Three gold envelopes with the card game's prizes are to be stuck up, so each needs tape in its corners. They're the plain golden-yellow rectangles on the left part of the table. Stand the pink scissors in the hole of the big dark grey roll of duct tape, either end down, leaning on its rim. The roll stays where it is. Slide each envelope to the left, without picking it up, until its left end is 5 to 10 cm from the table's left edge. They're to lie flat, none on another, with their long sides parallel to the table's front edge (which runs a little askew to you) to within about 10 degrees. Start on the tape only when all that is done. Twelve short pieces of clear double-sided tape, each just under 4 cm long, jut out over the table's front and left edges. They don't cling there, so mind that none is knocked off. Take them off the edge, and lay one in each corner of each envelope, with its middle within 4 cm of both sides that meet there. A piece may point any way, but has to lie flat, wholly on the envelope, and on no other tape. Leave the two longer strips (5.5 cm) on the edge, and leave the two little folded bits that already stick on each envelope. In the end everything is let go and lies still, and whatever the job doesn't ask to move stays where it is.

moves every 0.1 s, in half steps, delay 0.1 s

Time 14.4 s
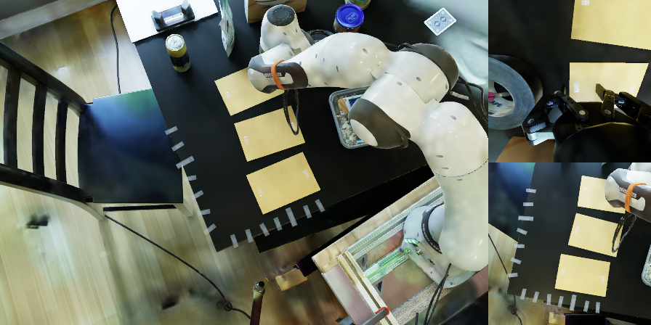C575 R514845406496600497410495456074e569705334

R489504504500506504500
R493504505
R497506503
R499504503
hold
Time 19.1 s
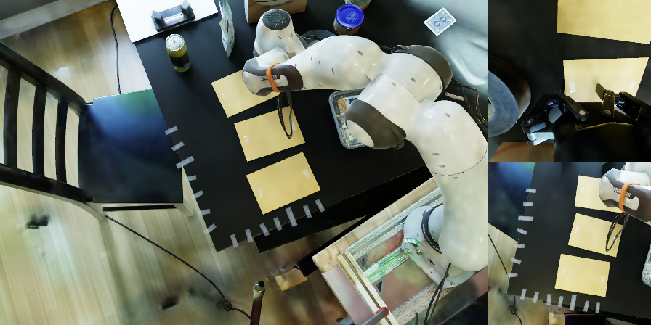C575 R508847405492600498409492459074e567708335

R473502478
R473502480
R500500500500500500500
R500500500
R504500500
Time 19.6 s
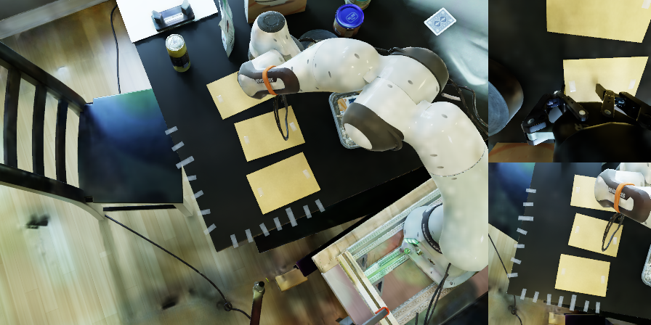C575 R504847404492600498409491459074e566709334

R504500500
R505502492499500496500
R504504483498498494500
R499504481498498494500
R491504478498500494500
R486504475498500494500
R482504475498500494500
R482504475498502494500
R483504477498502494500
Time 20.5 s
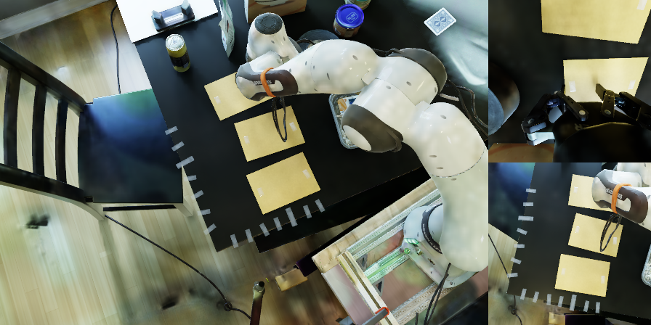C575 R502847403491600498409491459074e565709333

R483504479498502494500
R483506479498502494500
R483506479497502493500
R483506479497502493500
R483506479497502493500
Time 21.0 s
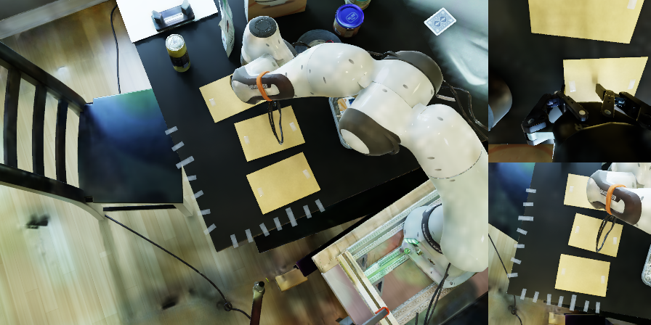C575 R498847401491600498409491460074e564710332

R483506479497502493500
R485506478497502493500
R485506478497502493500
R485506478497502493500
R486506480497502493500
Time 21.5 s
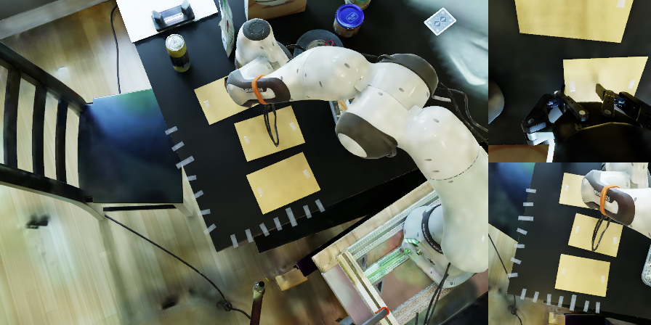C575 R494847399491600499409491461074e563711331

R486506480497502493500
R486506480497502493500
R485506478497502493500
R485506478496502491500
R485506478496502491500
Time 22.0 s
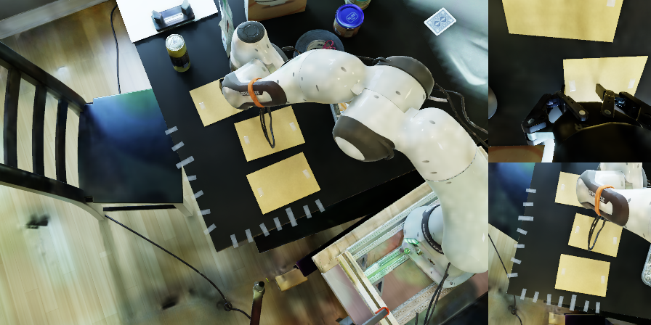C575 R490847398490600499408491461074e561712330

R485506478497502493500
R486504480499502492500
R486502480499502492500
R494502483499500492500
R499502485498500490500
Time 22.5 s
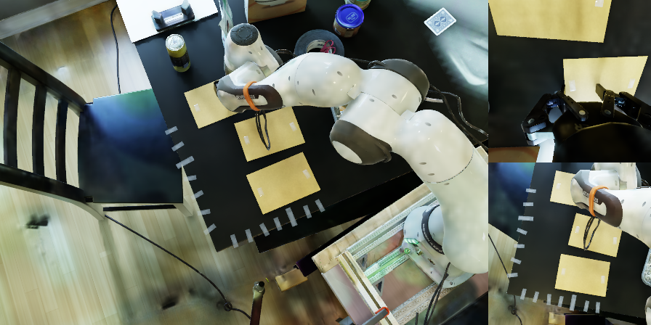C575 R486847396490600498408490462074e560713329

R507502489496500491500
R509502490498500490500
R510502492499500492500
R510502492499500492500
R510502492499500492500
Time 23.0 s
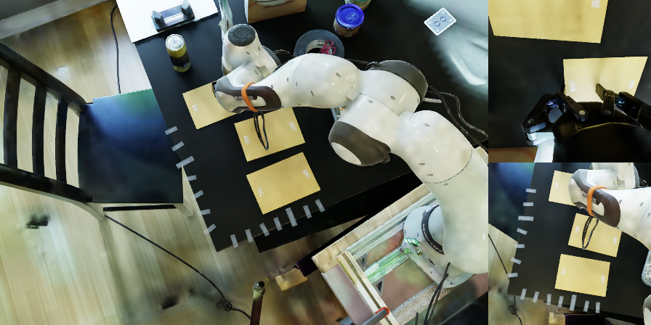C575 R485847395491600498408491462074e559714329

R510502492499500492500
R510488492499500492500
R510474492499500492500
R518460487499500492500
R528444483500500494500
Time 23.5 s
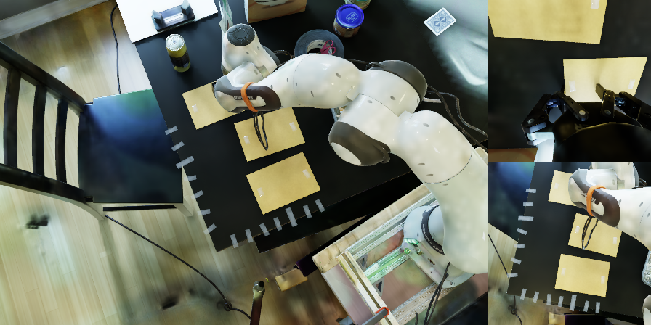C575 R485847395491600497408491463074e559714329

R571436460500502494500
R614432433500504494500
R652438410502506493500
R674444394502506495500
R676450388501506497500
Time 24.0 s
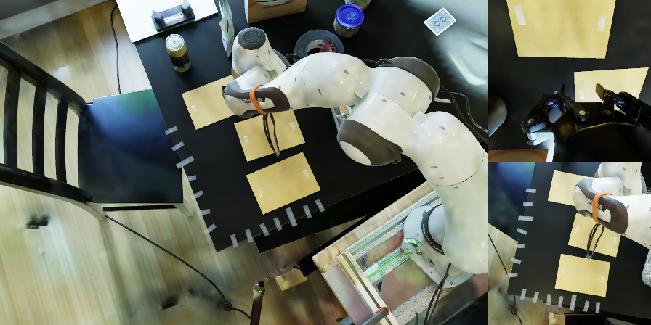C575 R496844389493600497407493465074e563704326

R670454389
R650460398501504502500
R631468410
R597482429
R570496448
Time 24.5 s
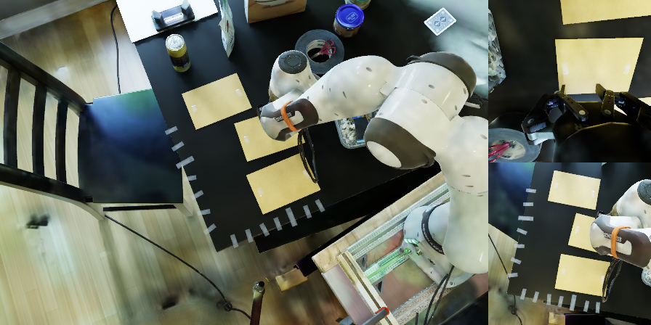C575 R520844375495600498405495469074e570690322

R543498467
R525498480
R511490489
R507486495
R505484496
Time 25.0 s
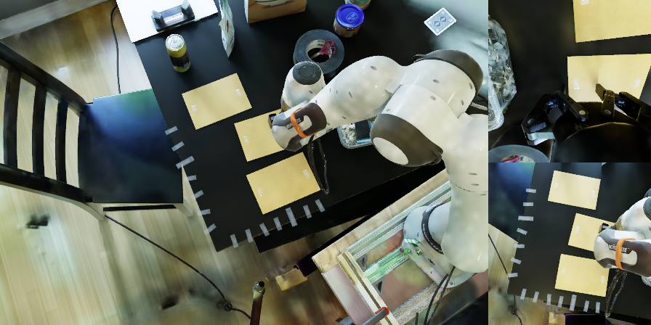C575 R528847369495600497405494469074e573689322

R505484496
R505484496
R506484498
R507484497
R507484495
R505484496
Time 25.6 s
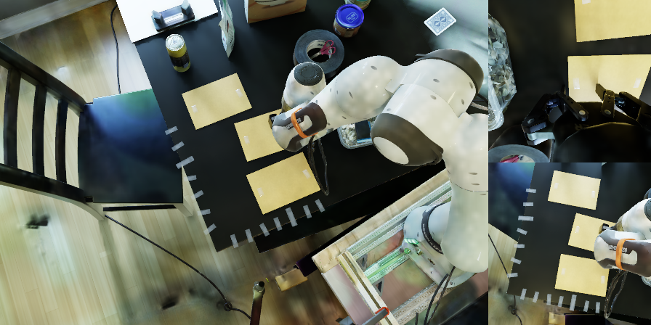C575 R528847369494600498405494468074e573689322

R500484496
R499490496
R499494498
hold
hold
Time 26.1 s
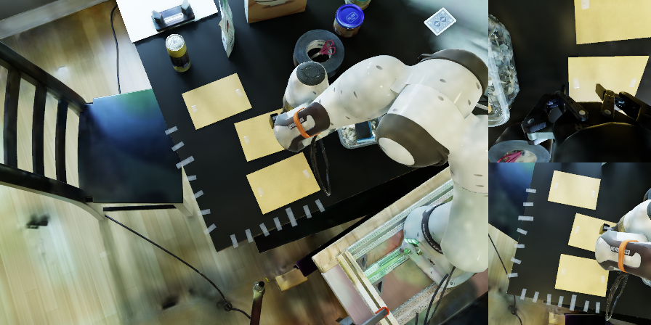C575 R528845368493600498406493468074e574687321

R500504500
R500504500
R500504500
R500504500
R500504500
R500504500
R500504500
R500504500
R500504500
R500504500
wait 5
R497500503
R497500503
hold
hold
hold
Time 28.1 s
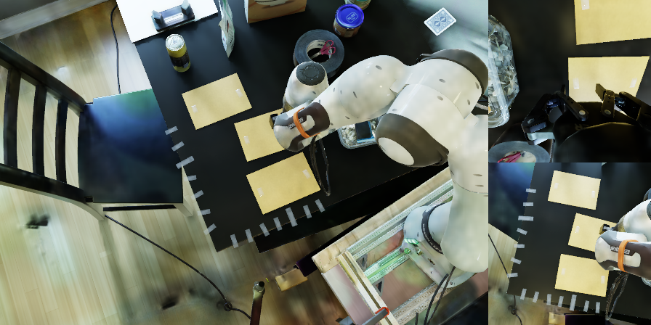C575 R528845368493600498406493468074e574687322

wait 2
R498502501499502498500
R496502501
R496506500
R494508500
R495510498
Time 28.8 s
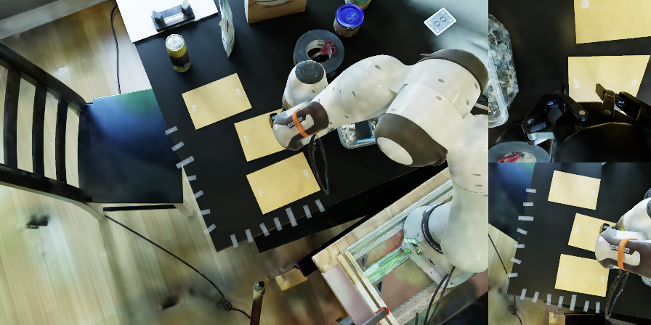C575 R528846368494600497405493468074e574687322

R497510499
R497510499
R497508499
R497508499
R496506500
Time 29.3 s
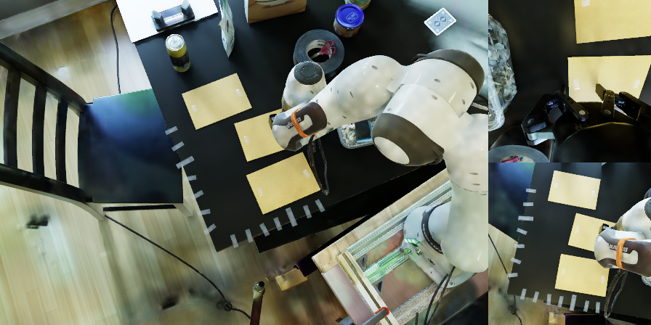C575 R528847368494600497405494468074e573688322

R496504500
R496504500
R496504500
R497504499
R497504499
R497504499
R497504499
R497504499
hold
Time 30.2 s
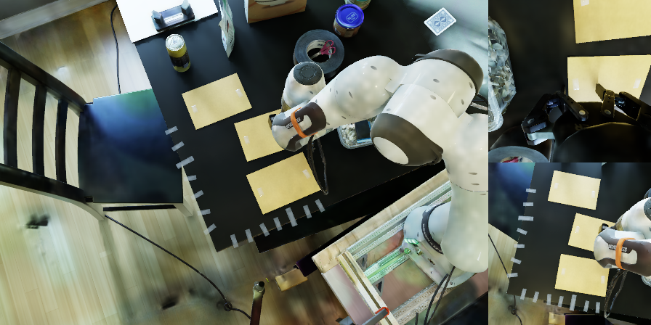C575 R528848368494600497405494469074e573689322

hold
R498502501
R496502500
R490502495
R483502494
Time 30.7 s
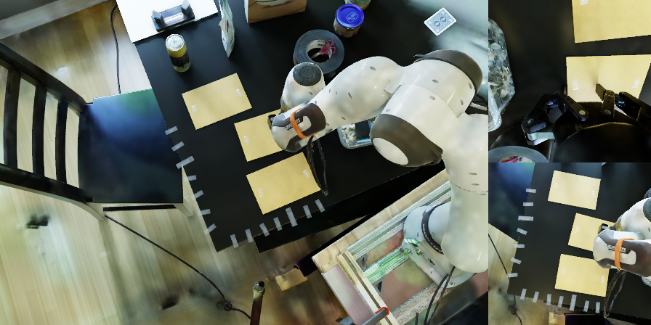C575 R527848368494600497405494469074e572689322

R477502491
R474502493
R474502493500498500500
R474502495
R476502494
